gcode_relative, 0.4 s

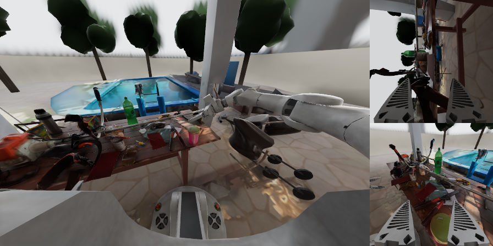R 463 -31 275, 27 79 -54, 94 -33 0, 119. L 61 564 32, 96 22 -16, -15 -4 -99, 119. Base. Camera -239 23 634, 86 0 -50, 0 -100 0

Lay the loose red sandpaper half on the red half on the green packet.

T1 G91 G1 X0.0 Y0.0 Z0.0 A0.0 B0.0 C0.0 S119.7
M100 (base) 4.6 -3.8 -0.4
